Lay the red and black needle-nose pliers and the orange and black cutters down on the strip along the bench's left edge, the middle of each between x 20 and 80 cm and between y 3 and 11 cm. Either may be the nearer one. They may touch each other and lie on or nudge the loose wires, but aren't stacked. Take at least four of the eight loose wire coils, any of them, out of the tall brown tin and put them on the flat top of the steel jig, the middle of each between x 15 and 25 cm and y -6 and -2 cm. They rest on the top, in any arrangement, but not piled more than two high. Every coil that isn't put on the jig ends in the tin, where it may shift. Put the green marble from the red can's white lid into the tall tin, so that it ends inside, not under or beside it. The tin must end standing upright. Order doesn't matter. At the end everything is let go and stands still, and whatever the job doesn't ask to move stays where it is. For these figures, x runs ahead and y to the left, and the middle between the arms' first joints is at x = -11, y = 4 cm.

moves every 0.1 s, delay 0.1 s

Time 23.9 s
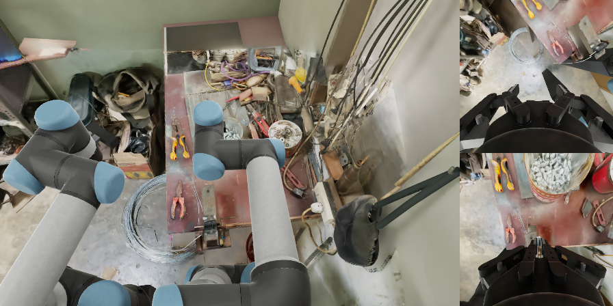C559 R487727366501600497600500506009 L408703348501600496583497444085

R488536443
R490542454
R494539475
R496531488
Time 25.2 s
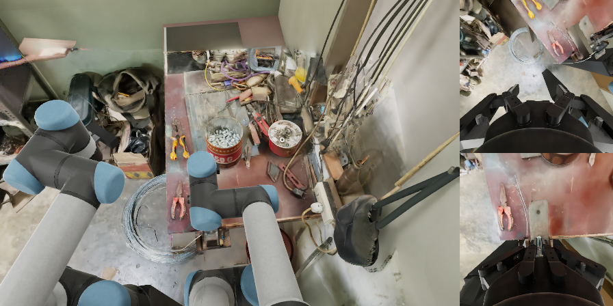C559 R482747344500600498600500506009 L408703348501600496583497444085

R500500500500500500512
hold
hold
hold
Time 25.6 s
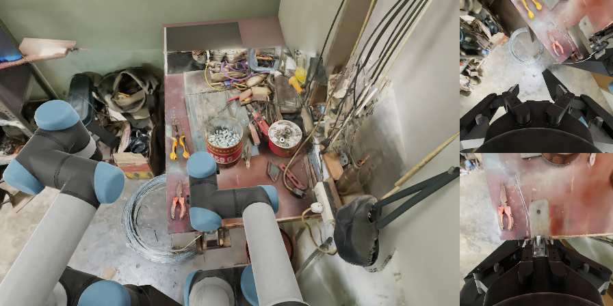C559 R482747344500600498600500506021 L408703348501600496583497444085

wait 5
R500489501
R500479502
R503464517502505500500
R505457532504510499500
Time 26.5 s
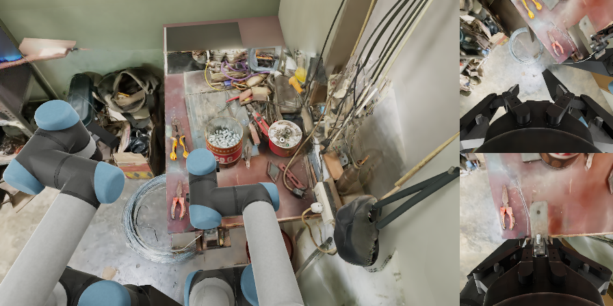C559 R482741345500600498600500505021 L408703348501600496583497444085

R509458553507517498500
R510465562508521497500
R513476570509526497500
R513480571510529497500
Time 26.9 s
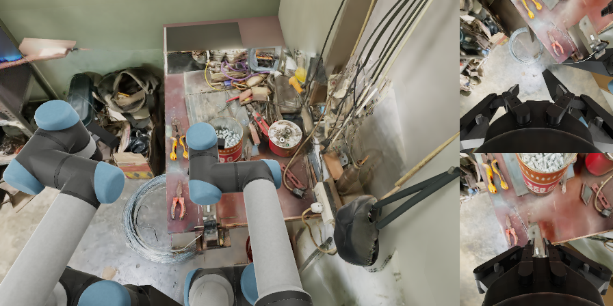C559 R485729363503600506599498485021 L408703348501600496583497444085

R514487573510531497500
R514490573511531496500
R515498574510530496500
R515503573510528496500
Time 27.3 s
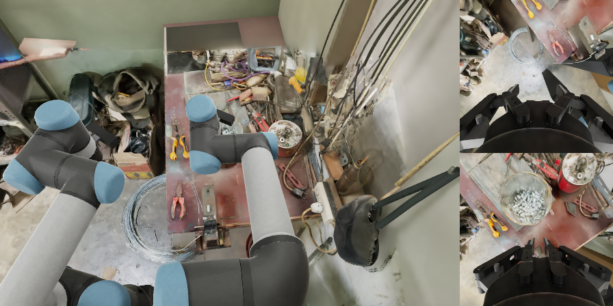C559 R490724389511598516586498449021 L408703348501600496583497444085

R515514568508524497500
R516522562507520498500
R513528543505513499500
R511528527503508499500
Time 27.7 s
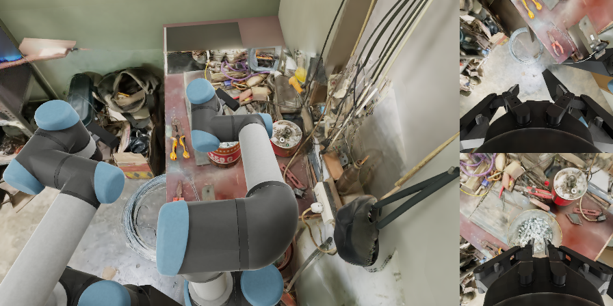C559 R495729412520596521568502427021 L408703348501600496583497444085

R505517510
R503508504
hold
hold
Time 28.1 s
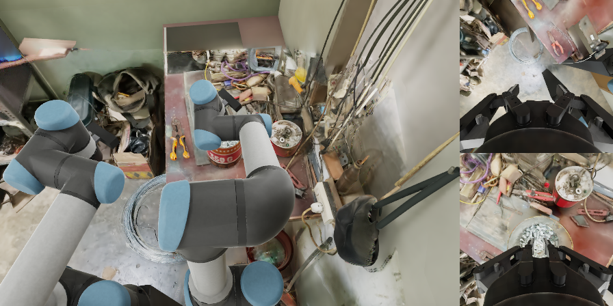C559 R497735417522595522564503424021 L408703348501600496583497444085

R502510502
R504519505
R508534508
R510541510
R508538508
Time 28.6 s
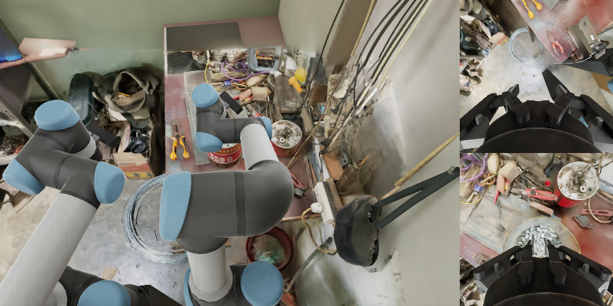C559 R499742419522595522564503423021 L408703348501600496583497444085

R505530505
R502518502
R502514501
R501507500
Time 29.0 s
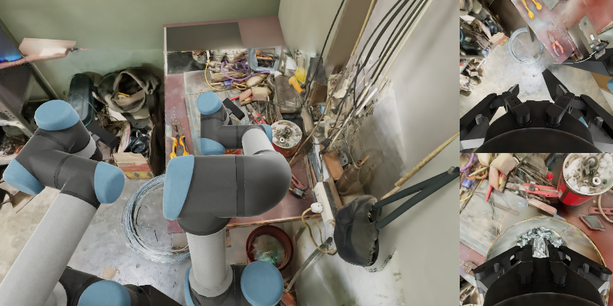C559 R501752421522595522564503423021 L408703348501600496583497444085

R501504499
R500502499
hold
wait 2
R500501500500499500479
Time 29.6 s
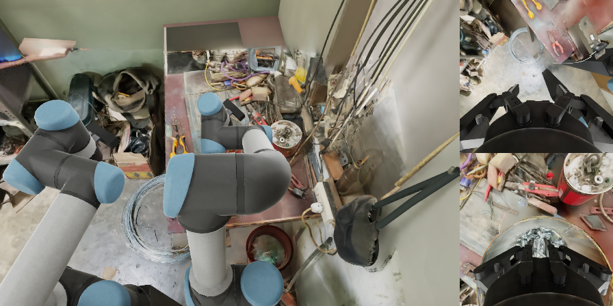C559 R501753421522595522564503423021 L408703348501600496583497444085

R500501500500499500479
R500500500500500500480
R500500499499500500492
R500500499499500500491
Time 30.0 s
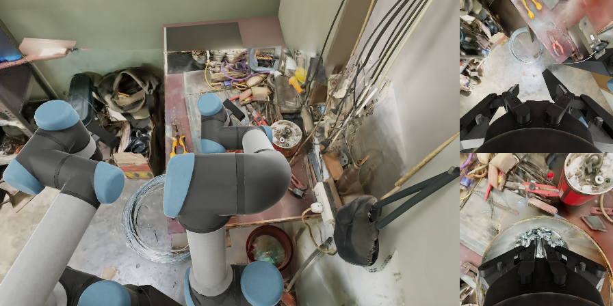C559 R501753421522595522564503424009 L408703348501600496583497444085

R500500500500500500491
hold
hold
hold
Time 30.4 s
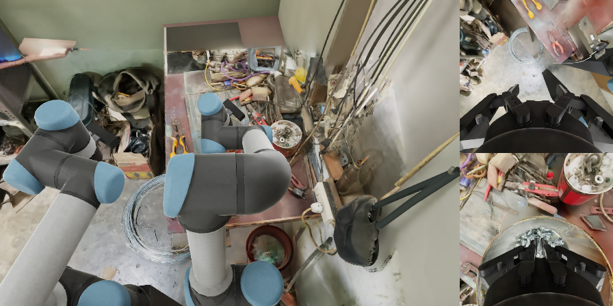C559 R501753421522595522564503424009 L408703348501600496583497444085

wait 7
R497490498
R495480495
R490460488500497500491
R487447483500495500491
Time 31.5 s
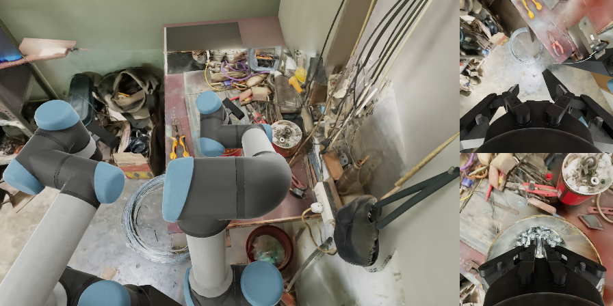C559 R500749420522595521564502424009 L408703348501600496583497444085

R483440469501489500491
R482443459501485500491
R481455445501479500491
R480464439501477500491
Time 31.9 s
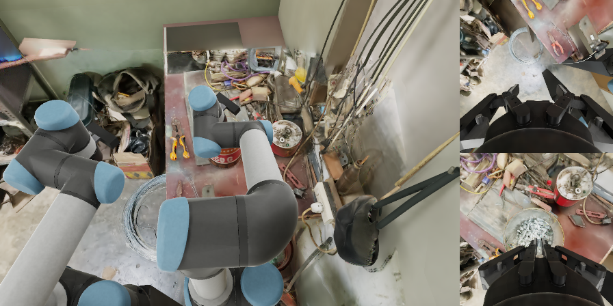C559 R495730408519595524574502433009 L408703348501600496583497444085

R481480431501475500491
R481487429501474500491
R483501428500474500491
R483507428500474500491
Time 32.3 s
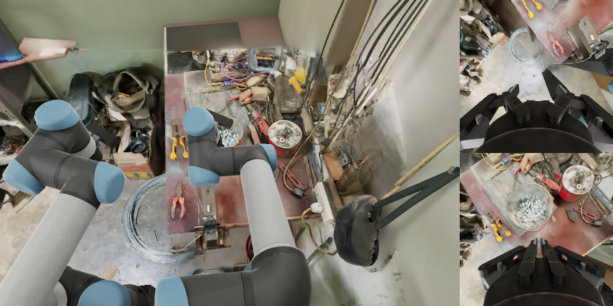C559 R488723384510595529591503459009 L408703348501600496583497444085

R485520431500476500491
R485527433501478500491
R489538447500483500491
R491544458500486500491
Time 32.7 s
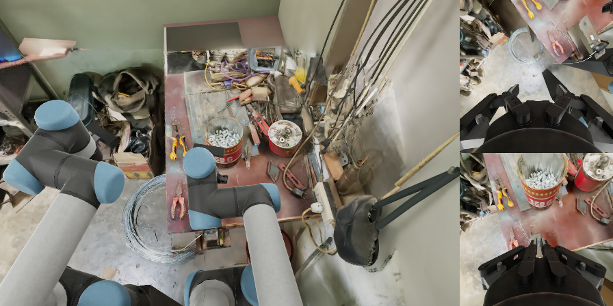C559 R483731359502595530599502487009 L408703348501600496583497444085

R495539479500493500491
R497531490501496501491
R499518500
R499513499
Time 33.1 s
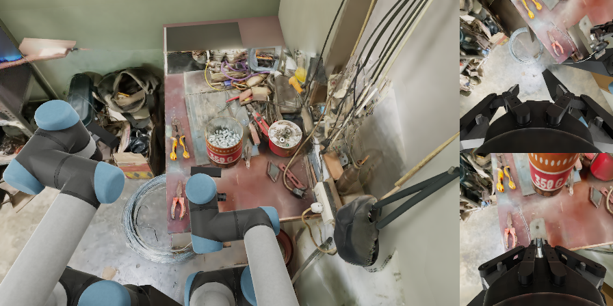C559 R482744351499595530600503496009 L408703348501600496583497444085

R499505500
R500502500
hold
hold
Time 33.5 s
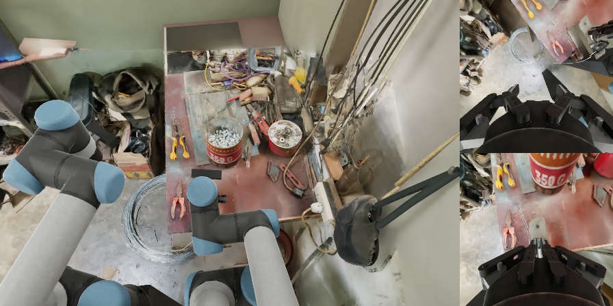C559 R482747351498595531600503496009 L408703348501600496583497444085

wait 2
R500500500500500500514
R500500500500500500507
R500500500500500500507
hold
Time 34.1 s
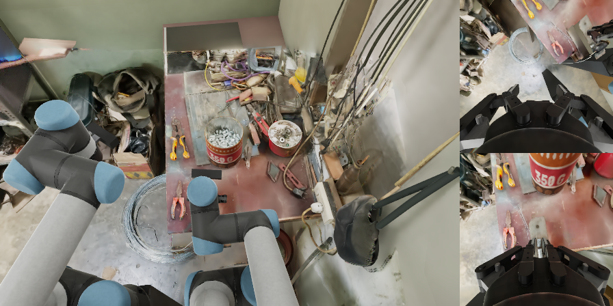C559 R482747351498595531600503496017 L408703348501600496583497444085

hold
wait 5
R500488501
R500476502
R504461520499499500500
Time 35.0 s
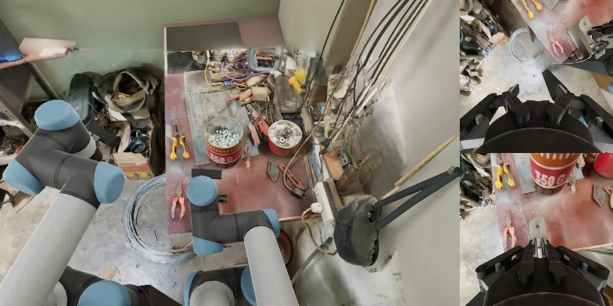C559 R482745351498595530600503496016 L408703348501600496583497444085

R507455537497497500500
R512458559495496500510
R514466567493494500510
R516479575492494500525
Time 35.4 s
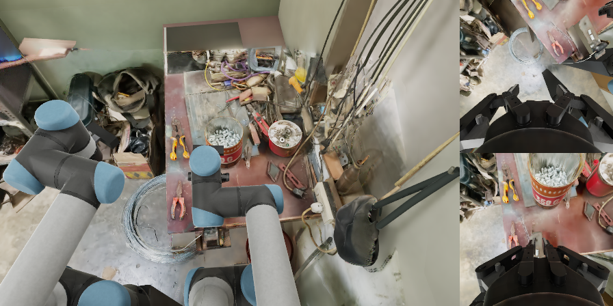C559 R484730365497596526600503500021 L408703348501600496583497444085

R516484576492493500516
R516493578492493500515
R516498578492493501500
R515509575493494501500
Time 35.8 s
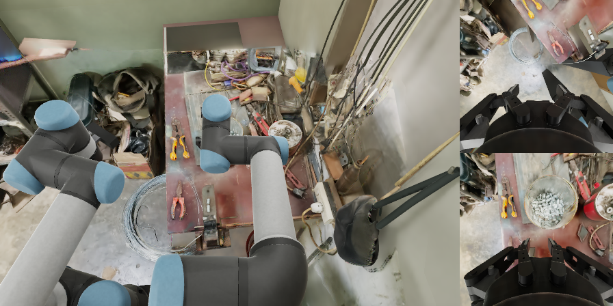C559 R490725396495599515599504509041 L408703348501600496583497444085

R514517571494496500500
R509525551496497500500
R505527533
R502518512
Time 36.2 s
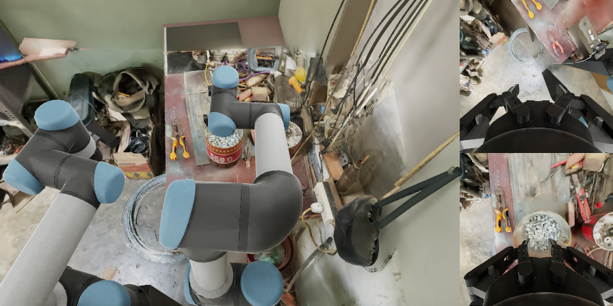C559 R493731415494599509599505513041 L408703348501600496583497444085

R502508506
R501500502
R501500502
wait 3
R500509501
R500519502
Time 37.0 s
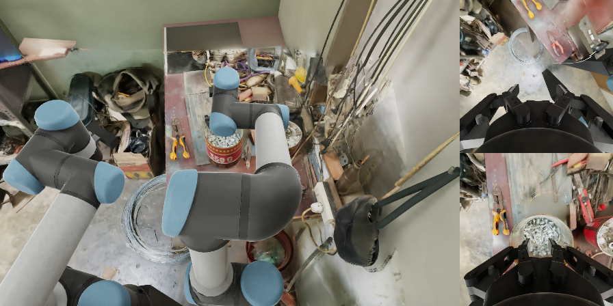C559 R494735417494599509599505514041 L408703348501600496583497444085

R500534503
R499542504
R499539503
R498530502
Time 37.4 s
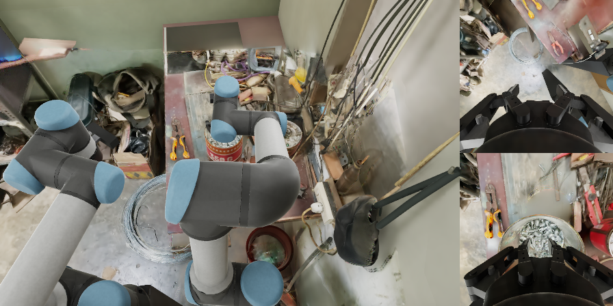C559 R494748419494599509599505513041 L408703348501600496583497444085

R498518500
R498514499
R499507498
R499504498
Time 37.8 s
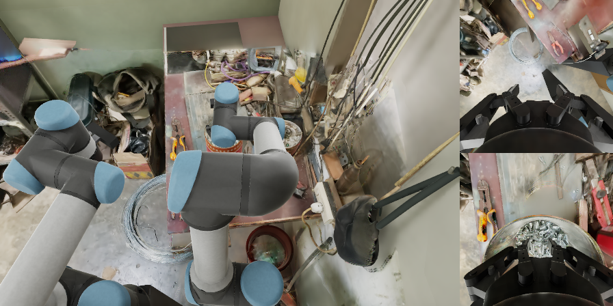C559 R494753419494599509599505513041 L408703348501600496583497444085

R499502498
R499501498
R499501499500500500460
R499501499500500500460
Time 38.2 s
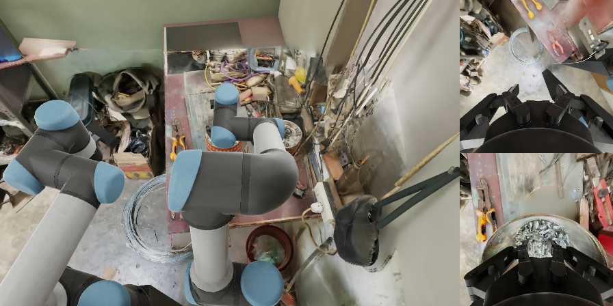C559 R494753419494599509599505513041 L408703348501600496583497444085

R499500500500500500460
R500500499500500500475
R500500499500500500482
R500500500500500500482
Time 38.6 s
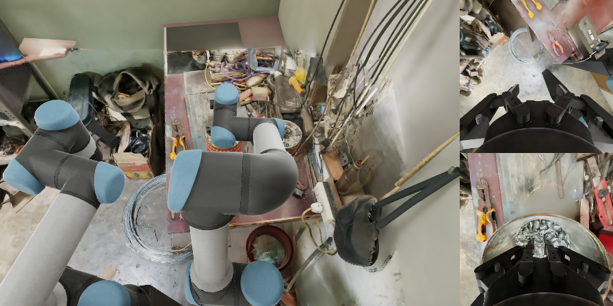C559 R493753419494599509599505513019 L408703348501600496583497444085

R500500500500500500482
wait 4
R501488499
R501476498
R501454490
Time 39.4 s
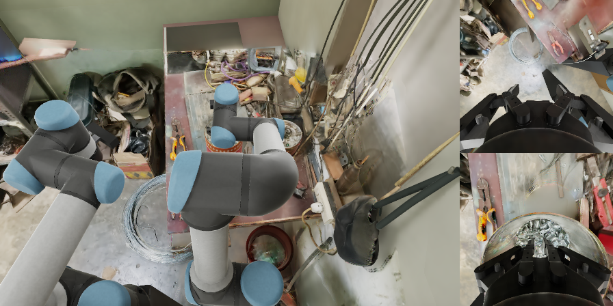C559 R493751419494599509599505513019 L408703348501600496583497444085

R501440484
R497436465
R493443451
R488460435
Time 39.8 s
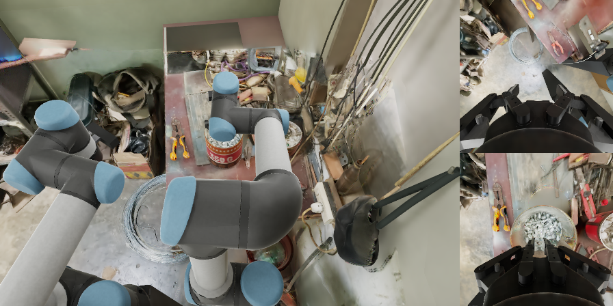C559 R492730407494599509599505513019 L408703348501600496583497444085

R486471429
R484489424
R483498423
R483514425
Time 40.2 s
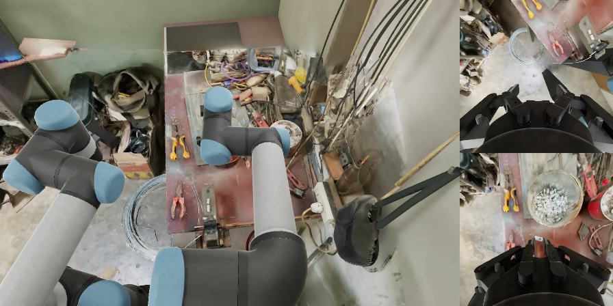C559 R488724384494599509599505513019 L408703348501600496583497444085

R483522427
R486537439
R488545450
R494543472
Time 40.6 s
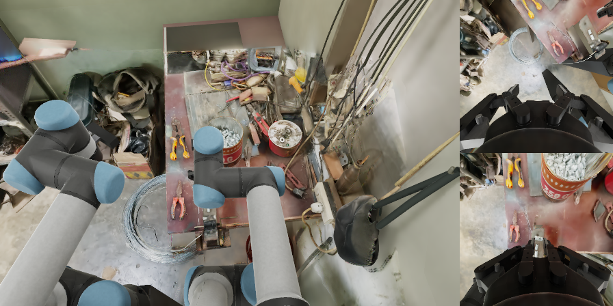C559 R482736358494599509599505513019 L408703348501600496583497444085

R497535487
R500522499
R500515500
R500506500
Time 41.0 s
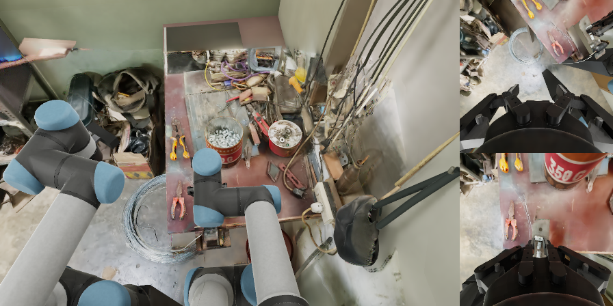C559 R481746354494599509599505513019 L408703348501600496583497444085

R500502500
hold
hold
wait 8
R500500501500501500514
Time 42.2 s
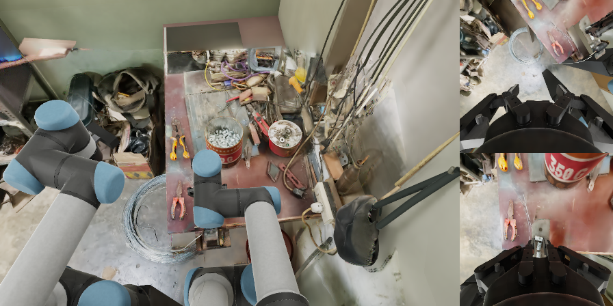C559 R481747354494599509599505513019 L408703348501600496583497444085

R500500501500501500507
R500500500500500500507
hold
hold
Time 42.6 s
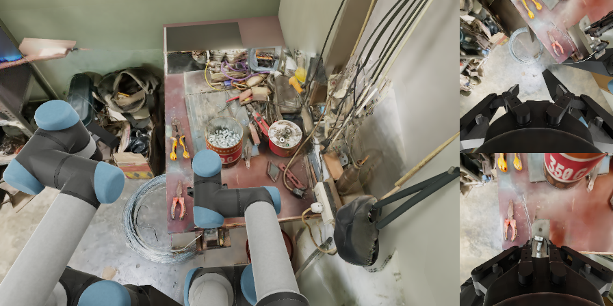C559 R481747354494599509599505513026 L408703348501600496583497444085

hold
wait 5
R500488501
R500477502
R505458517504499500500
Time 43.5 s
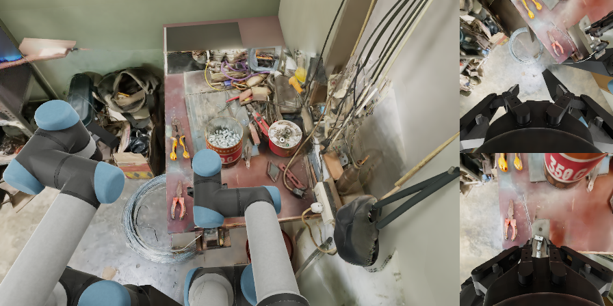C559 R481745354494599509599505513026 L408703348501600496583497444085

R510449531508498500500
R517448552514497501494
R520456562517496501494
R523471572520495501494
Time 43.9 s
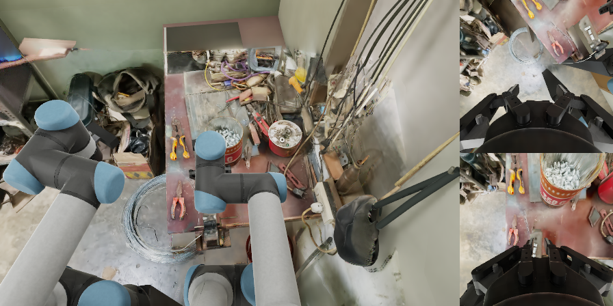C559 R485728366493598520599504516023 L408703348501600496583497444085

R523480576521494501500
R521497578520494501500
R518506578520495502500
R512524572516496501500
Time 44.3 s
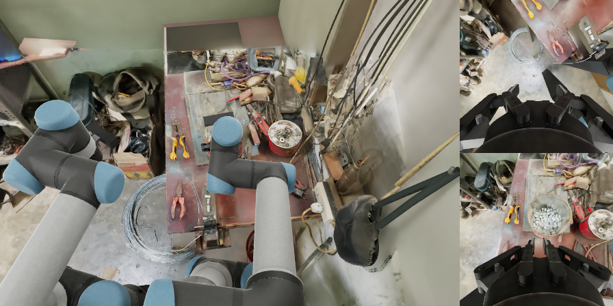C559 R492723393489590543597500524019 L408703348501600496583497444085

R507534566514496501500
R501538547508497500500
R498532533506499501500
R498517515
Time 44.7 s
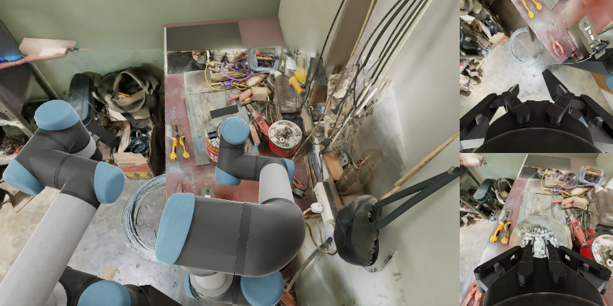C559 R494734415486582556596497528019 L408703348501600496583497444085

R499507507
hold
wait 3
R499506507
R497514513
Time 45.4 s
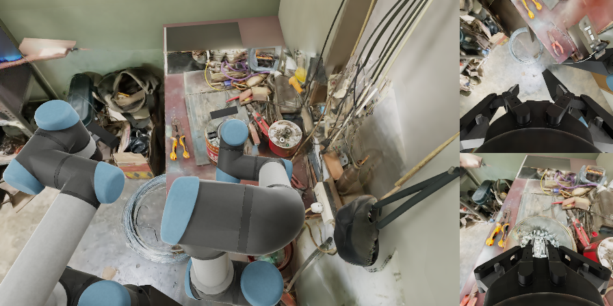C559 R494737417486581557596497527019 L408703348501600496583497444085

R494525524
R492529530
R494530524
R497527513
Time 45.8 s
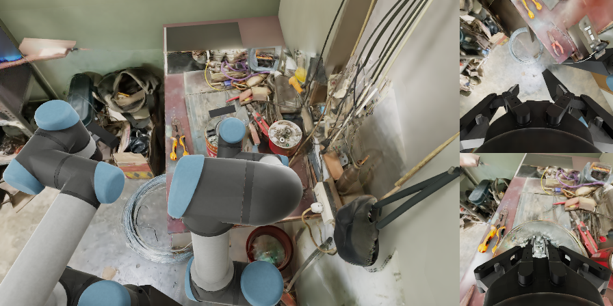C559 R492745426486581557596497528019 L408703348501600496583497444085

R499519504
R499514502
R499507501
R500504500
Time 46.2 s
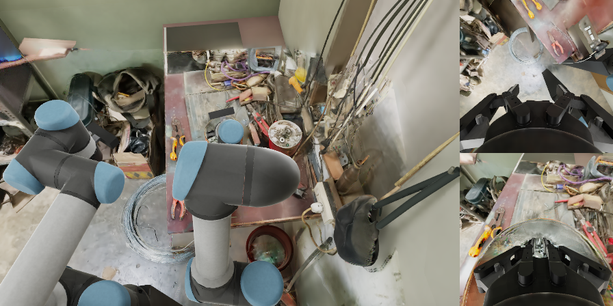C559 R491751428486581557596497528019 L408703348501600496583497444085

hold
hold
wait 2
R500501499499499499481
R500501499499499499481
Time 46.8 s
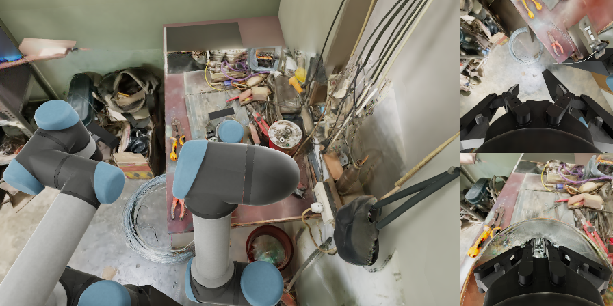C559 R491752428486581557596497528019 L408703348501600496583497444085

R500501500500500500482
R500500500500500500492
R500500500500500500491
R500500500500500500491
